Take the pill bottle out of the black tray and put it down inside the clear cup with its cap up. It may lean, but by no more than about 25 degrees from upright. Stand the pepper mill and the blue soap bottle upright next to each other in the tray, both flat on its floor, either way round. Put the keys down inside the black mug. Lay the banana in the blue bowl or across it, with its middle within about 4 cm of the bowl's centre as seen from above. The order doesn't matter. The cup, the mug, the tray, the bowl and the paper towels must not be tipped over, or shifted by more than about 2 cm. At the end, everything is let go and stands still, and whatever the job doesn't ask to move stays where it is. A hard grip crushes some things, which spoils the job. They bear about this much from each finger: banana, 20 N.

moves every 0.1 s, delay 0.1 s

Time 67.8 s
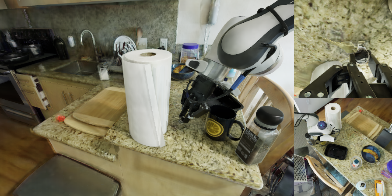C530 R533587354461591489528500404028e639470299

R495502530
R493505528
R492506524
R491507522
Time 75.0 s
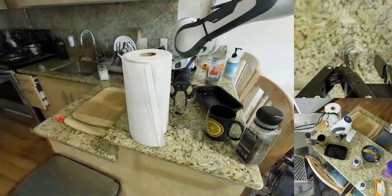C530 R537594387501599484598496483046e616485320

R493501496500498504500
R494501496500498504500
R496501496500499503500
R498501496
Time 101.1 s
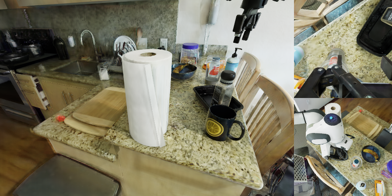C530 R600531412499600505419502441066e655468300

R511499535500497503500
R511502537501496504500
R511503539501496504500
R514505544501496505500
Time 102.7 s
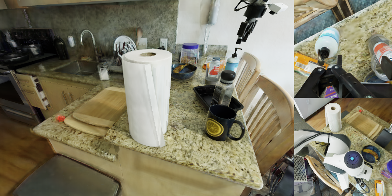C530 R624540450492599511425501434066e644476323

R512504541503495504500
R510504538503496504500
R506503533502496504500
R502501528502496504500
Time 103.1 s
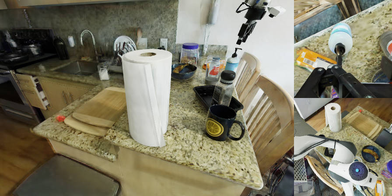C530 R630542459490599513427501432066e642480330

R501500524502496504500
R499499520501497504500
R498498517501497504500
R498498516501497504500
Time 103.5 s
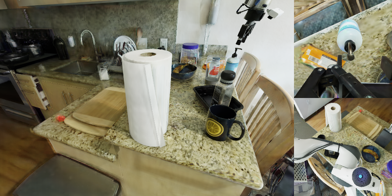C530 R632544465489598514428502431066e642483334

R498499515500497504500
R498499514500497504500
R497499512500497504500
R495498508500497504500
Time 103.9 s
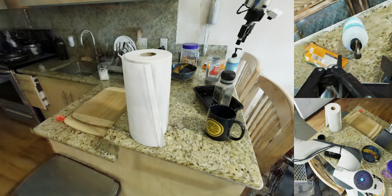C530 R634544468489598515428503431066e642485336

R493497506499497504500
R492496504499497504500
R492496504499497504500
R493496504500497504500
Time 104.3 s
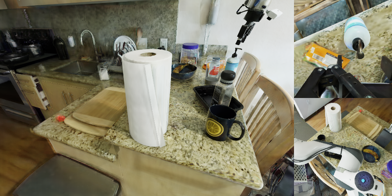C530 R634545469489598515429502430066e642485338

R495497504500498503500
R498498502
R498499501
hold
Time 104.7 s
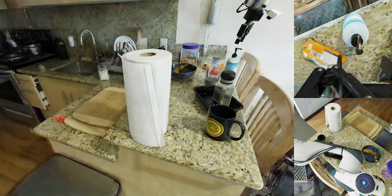C530 R633544470486598515430500429066e642486339

hold
hold
hold
hold
R501512499500500500488
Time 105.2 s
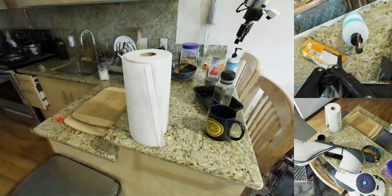C530 R632544470485598515430500428066e642487339

R501524500500500500488
R501533500500500500491
R500536500
R500533500
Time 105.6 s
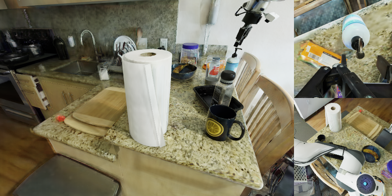C530 R633549470486598513430499428054e642487340

R499527499
R499521498
R499516497
R499514497
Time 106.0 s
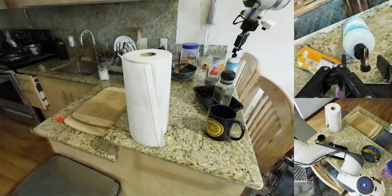C530 R633557470486598513430499428054e641488341

R498513497
R498512497
R498512497
R498511497
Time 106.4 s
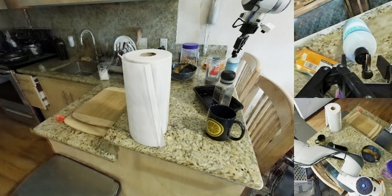C530 R633560470486598513430499428054e641488341

R498508498
R498506498
R498504498
R498503498
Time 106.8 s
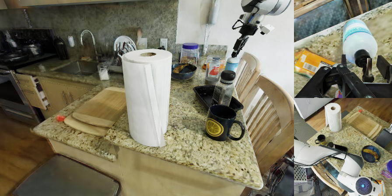C530 R633561470486598513430499428054e641488341

R498503498
R498503498
R498503497
R499501496
R500498495
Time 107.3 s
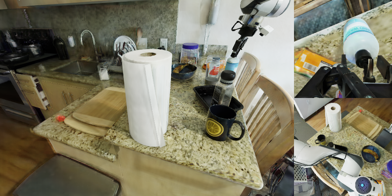C530 R632563471486598514430500428054e641488340

R501497496
R502496497
R502498499
hold
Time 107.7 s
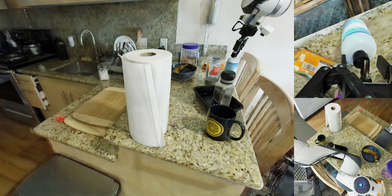C530 R632562470485598515430500428054e641487339

hold
R499502501
hold
hold
R501501502
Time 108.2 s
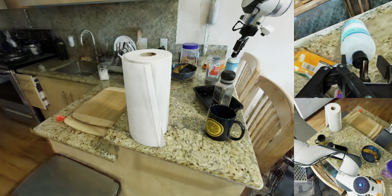C530 R632562469485598514430500428054e641487339

R501501502
R501501502
R501501502
hold
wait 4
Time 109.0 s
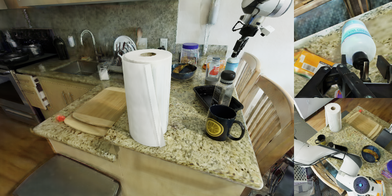C530 R633562469485598514430500428054e641487339

R500499502
R500499502
R500499502500500500460
R500499502500500500460
R500499501500500500460
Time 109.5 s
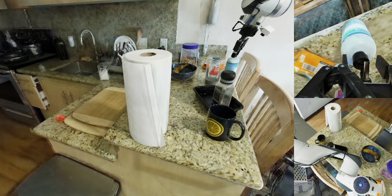C530 R632562469485598514430500428046e641487339

R500500501500500500469
R500500500500500500479
R500500500500500500484
R500500500500500500484
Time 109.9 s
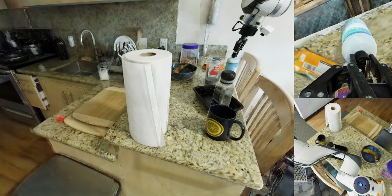C530 R632562470485598515430500428027e641487339

R500500500500500500485
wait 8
R500487495
R500473491
R499460472500502500490
R498448453499503500490
R496448441499504500490
R493454433499504501490
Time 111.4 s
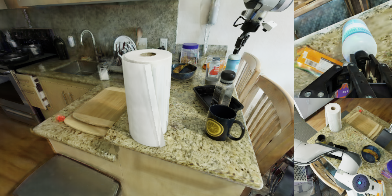C530 R632554467486598516429502429026e642484335

R492463431498504501490
R494477443498503501490
R493481445498503501490
R492482445499503501490
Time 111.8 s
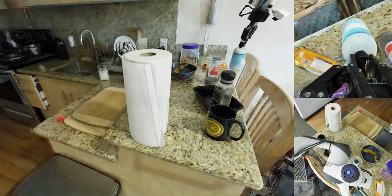C530 R630543454487598516427501432026e646475322

R490480443499504500490
R491483451500503501490
R486482450500503501490
R482483449500504501490
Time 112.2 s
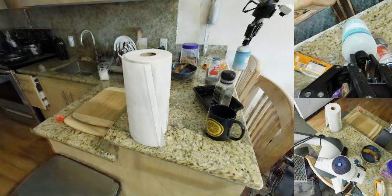C530 R628539443487598515425501434026e651471313

R479483446500505501490
R482486454500503501490
R478489455501503501490
R475491456501504500490
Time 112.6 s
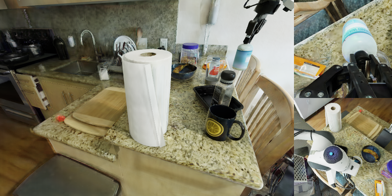C530 R622535434487598516422500437026e655469304

R470493454500505499490
R475494462501504500490
R472497465501504500490
R470499467501505500490
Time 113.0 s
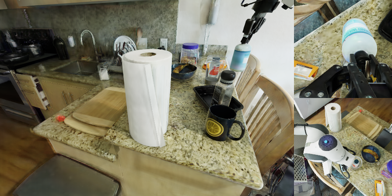C530 R613533425487598515420499440026e658468299

R465501467501506499490
R472500473502505499490
R470503475502505499490
R469505477503505500490
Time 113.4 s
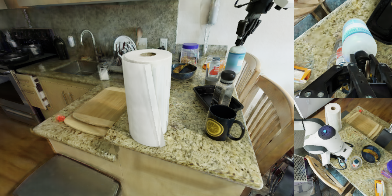C530 R603534418488598515417499444026e658468296

R464508476503506500490
R472506479503504499490
R472509479503504499490
R471513479503505499490
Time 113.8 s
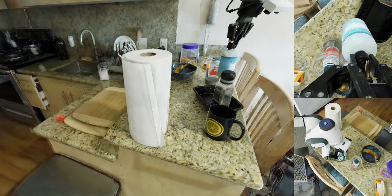C530 R592536413489598515414498448026e657468296

R468517479503506499490
R475514482502505499490
R477519480502504499490
R480523479503505499490
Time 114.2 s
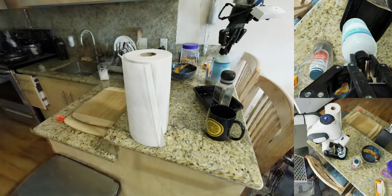C530 R583541408490598516412498453026e655468296

R481526477503505499490
R487520480503504499490
R493520482503502499490
R498518486503502500490
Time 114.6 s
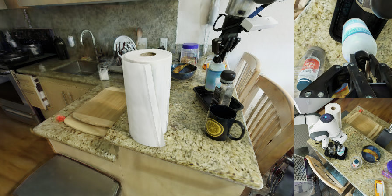C530 R577549403491598516410499457026e654468296

R501518487503502500490
R501517487503501499490
R501512488
R501509490
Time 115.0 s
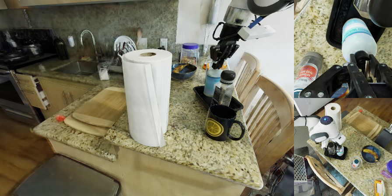C530 R576555402491598516409499458026e654468296

R501507492
R502507494
R502507494
R501508495
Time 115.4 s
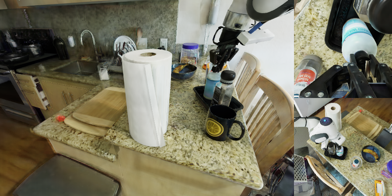C530 R576558401491598517409499458026e653468296

R501508495
R502505495
R502502495
R502499495
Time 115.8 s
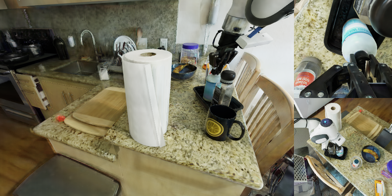C530 R576560401491598517409499458026e653468296

R502498495
R502498495
R502498494
R501497494
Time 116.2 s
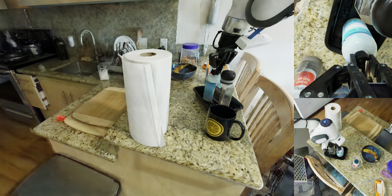C530 R576561401492598518409500458026e653468296

R501497494
R501497496
R501498498
hold
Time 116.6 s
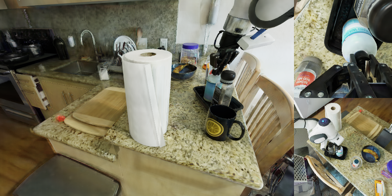C530 R576560399492598519409501458026e654468295

hold
R500501502
R500501502
R500501502
R500501502
R500501502
R500501502
R500501502
R500501502
R500501502
R500500502
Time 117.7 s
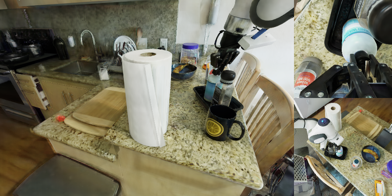C530 R577560399492598519409501458026e655467294

R500500502
R500499502
R500499502
R499499502500500501518
R499499501500500501518
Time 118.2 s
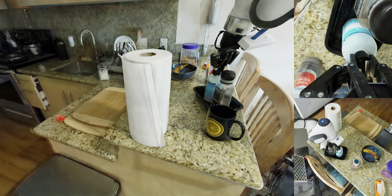C530 R577560399492598519409501458026e655467294

R499499501500500500518
R500501499499500500510
R501503497
R501504497
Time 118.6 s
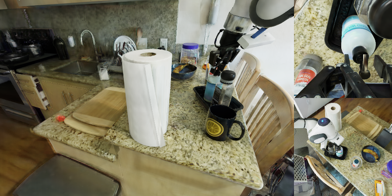C530 R576559400491598520409500458044e655467294

R501504497
R501504497
R501504497
R501503497
R501501497
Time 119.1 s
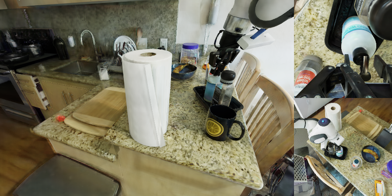C530 R576560400492598520409501458044e654468295

R500500498
hold
hold
hold
R500487499
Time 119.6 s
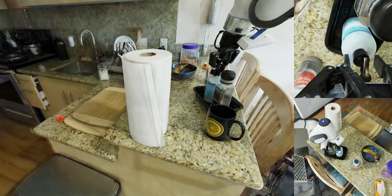C530 R576560400492598519409500458044e654468295

R500474499
R500455499
R499440500
R499431499500500500500
